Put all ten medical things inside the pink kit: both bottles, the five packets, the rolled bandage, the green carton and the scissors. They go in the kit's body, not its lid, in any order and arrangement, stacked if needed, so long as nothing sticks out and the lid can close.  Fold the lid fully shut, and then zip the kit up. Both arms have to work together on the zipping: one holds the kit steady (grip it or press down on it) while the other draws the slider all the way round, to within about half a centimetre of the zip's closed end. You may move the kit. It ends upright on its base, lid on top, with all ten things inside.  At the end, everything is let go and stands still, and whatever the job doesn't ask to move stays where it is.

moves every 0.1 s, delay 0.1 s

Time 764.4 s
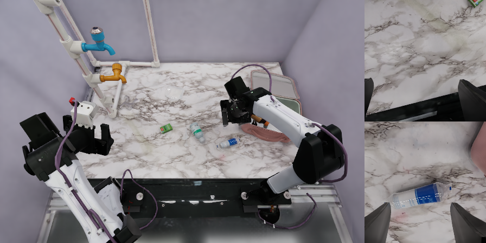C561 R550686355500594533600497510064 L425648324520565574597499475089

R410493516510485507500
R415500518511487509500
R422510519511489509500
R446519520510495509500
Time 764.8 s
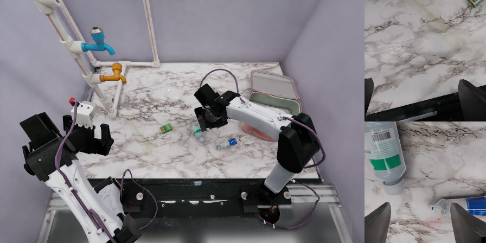C561 R526691352493595531595497531064 L425648324520565574597499475089

R463521523510499509500
R476507526510503510500
R483498524510504509500
R485492523509504509500
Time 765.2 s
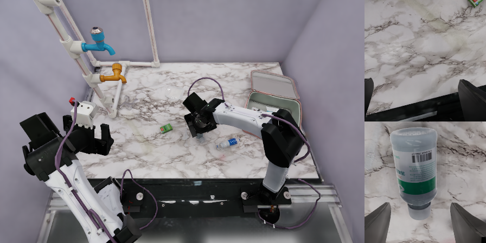C561 R518700352491595531593497537064 L425648324520565574597499475089

R487490521508504508500
R489491519507504507500
R490491518507504507500
R490492516507503506500
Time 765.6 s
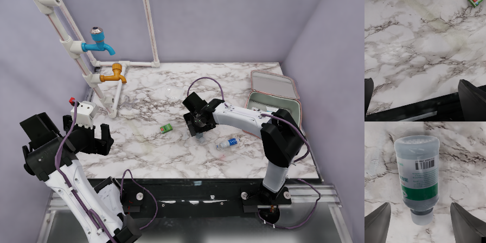C561 R517699354489594533593498537064 L425648324520565574597499475089

R492492514505503505500
R495494510504502504500
R497495506502501502500
R497495504
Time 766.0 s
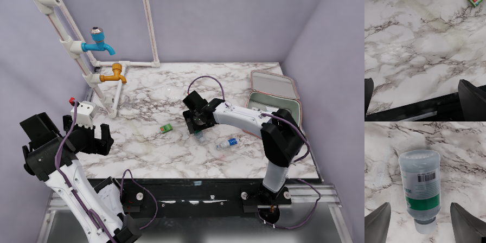C561 R515699357486592538594500534064 L425648324520565574597499475089

R498496501
R498496500
R499497500
R499498499
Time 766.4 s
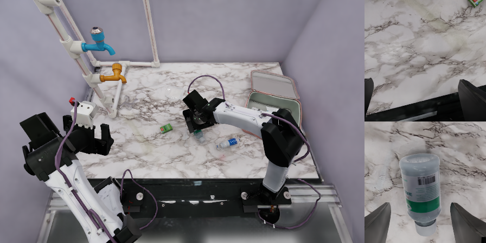C561 R515698358485591539594501534064 L425648324520565574597499475089

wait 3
R502500499
R502500499
R502500499
hold
hold
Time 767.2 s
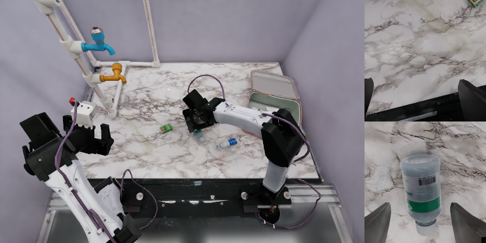C561 R514698358485591539594501534064 L425648324520565574597499475089

hold
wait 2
R500507500500496501500
R501515500500491500500
R501521500500491500500
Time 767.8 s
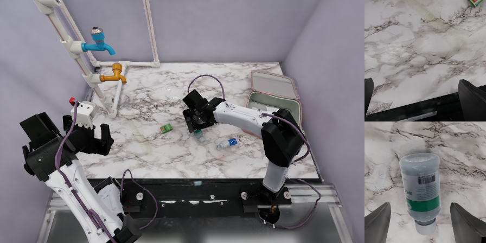C561 R515698358486591538594500535064 L425648324520565574597499475089

R501527498500493501500
R500530497499495501500
R498531498499496501500
R497525499499497501500
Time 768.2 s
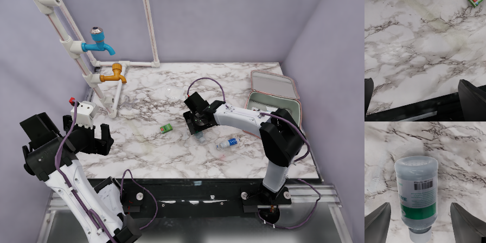C561 R516702358484591539592499539064 L425648324520565574597499475089

R497520498498497501500
R499515497498497501500
R499513497498497501500
R500513496498498501460
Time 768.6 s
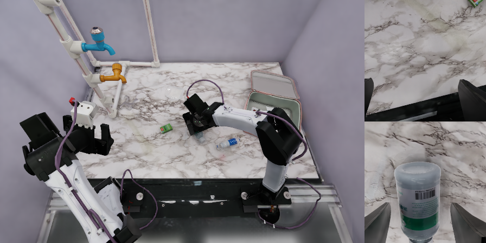C561 R515704358484590539592500539064 L425648324520565574597499475089

R500513496498498501460
R501513496498498500466
R501512496498499500477
R502511495498499499477
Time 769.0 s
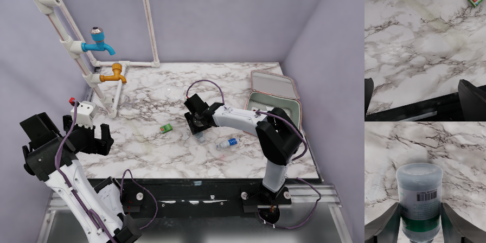C561 R514705359482590540591500541043 L425648324520565574597499475089

R502511495498500499477
R503512495
R503511495
R503511495
R502511495
R503499495
R503486494497500499490
R503469494497500499490
R503451494497500499490
R502443496
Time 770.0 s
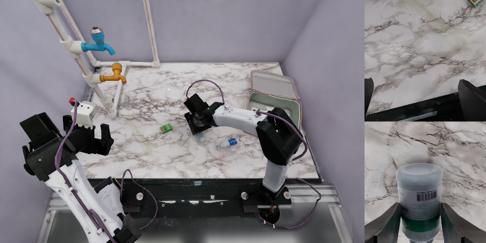C561 R515704358483591537591500541043 L425648324520565574597499475089

R500439499
R502452498
R503465496
R503476496
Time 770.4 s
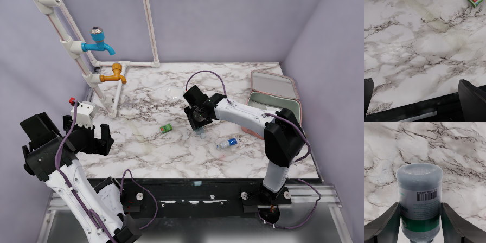C561 R515693358483592536591500541043 L425648324520565574597499475089

R502479498
R500478500502500502490
R499478501503500503490
R498478502503500503490
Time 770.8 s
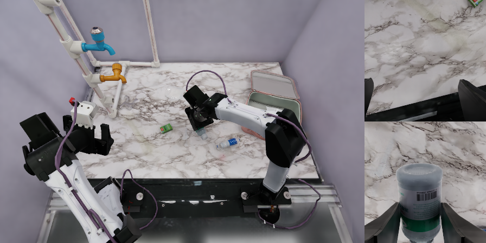C561 R516693357485593534591499541043 L425648324520565574597499475089

R498482502503500503490
R498489502
hold
R500505499
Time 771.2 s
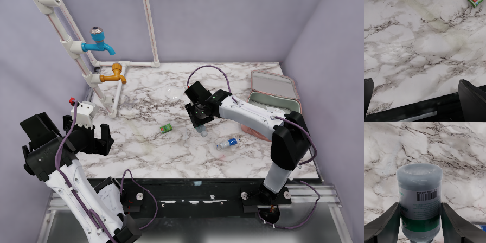C561 R515686358482591538591501541043 L425648324520565574597499475089

R500506499
R500506499
R500505499
R500505499
R500505499
R500505500
R500505500
R500505500
R514498506500498499490 L510506509500498500466
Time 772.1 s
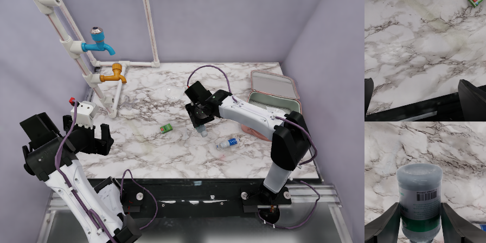C561 R515686357482591538591501541043 L425648324520565574597499475089

R528491512501495498490 L519512518500496500466
R549479521503490496490 L533522533500492500475
R565468525505487495490 L534525546502484501500
R574459525506482494490 L532526559504475500500
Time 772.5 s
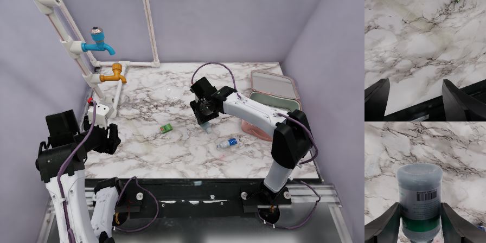C561 R523686363483591537590499543043 L436655326528568568593498464056

R576454525507479495490 L530524568507468500500
R575463525507477494490 L531522574508466499500
R573471528507475494490 L536521575510469499500
R572482529507474494490 L538518576512473498500
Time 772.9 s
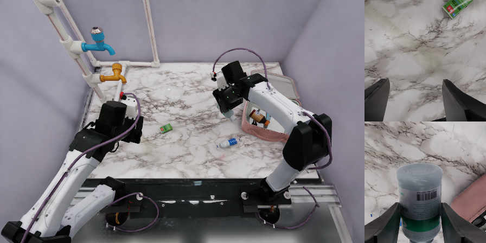C561 R549677373484591539585493552043 L451667340516573566597500476056

R572487530507473494490 L538516576513476497500
R571491532508472494490 L535514579513479496500
R569496535507472494490 L534506584515481496500
R567504535506472494490 L530499591516483495500
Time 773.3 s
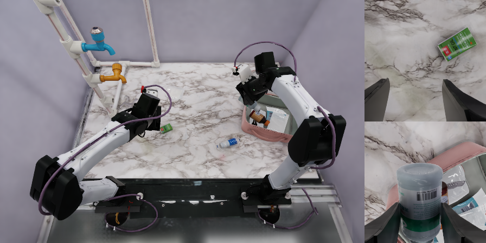C561 R575674382483590541575485565043 L462682358501575566600504493056

R566507535505472495490 L526498593515485495500
R545523526505476497490 L518499593513486496500
R525537517504481498490 L511501592512487497500
R504550508503486500490 L507503591511487498500
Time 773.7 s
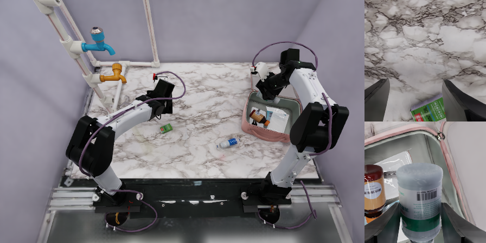C561 R598679392481590540562479576043 L472688383496572569600502504056

R492557507503489501490 L507506588509488499500
R492550510504492502490 L509508586508489500500
R494540512506494501490 L510511584507491500500
R494520513507496502490 L510515577505492502500
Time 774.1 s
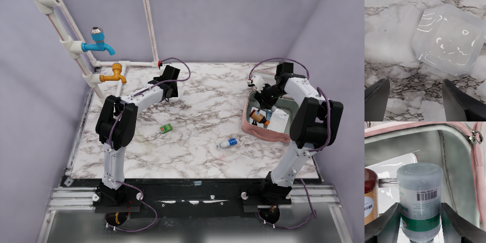C561 R598697390478591536556481581043 L477694410492569572599499512056

R494506513507497502490 L510520570503494503500
R494499511506497502514 L507518555501495503500
R494499507504497502513 L503515540500495503500
R493499505503497502512 L495507519499496504500
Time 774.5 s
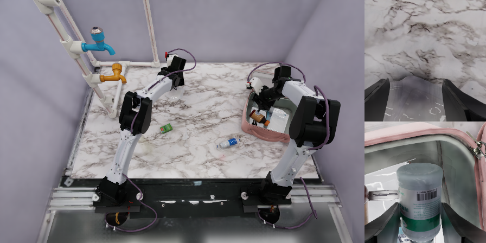C561 R599700393479589539555478581048 L484702433491566575599497514056

R493500502502497502500 L491498507499496504500
R493501501501497502500 L489494499499496504500
R494502499 L490489501501496503500
R496502498 L491490503502496502500
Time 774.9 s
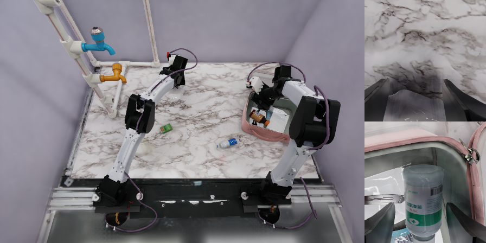C561 R598699394477588541554476581055 L485706435490568573599499515056

R497502497 L491491503502496502500
R499501498 L492491504502496502500
L493492504503497501500
L495496503
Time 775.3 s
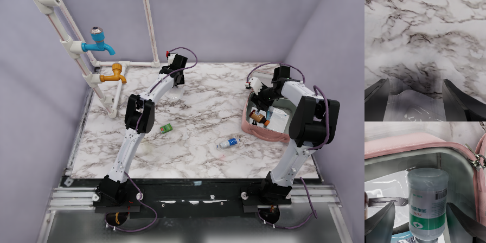C561 R597700394476588541553477582055 L483703436488567573599500517056

L498503500
L500502500
L502500500
L502498501
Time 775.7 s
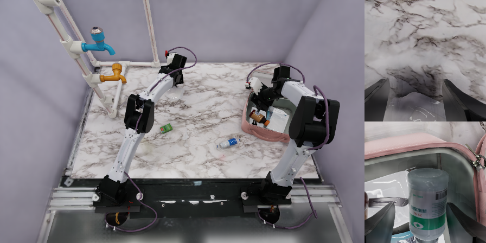C561 R597700394476588541553477582055 L482704436486567573598501518056

L503496501
L503495501
L503494501
L502493501
